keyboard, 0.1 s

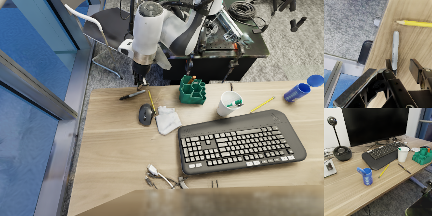R -110 586 404, -23 97 -10, 40 0 -92, 34. Camera 651, 0 90 44, 100 -1 0

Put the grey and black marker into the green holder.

> f6 x1
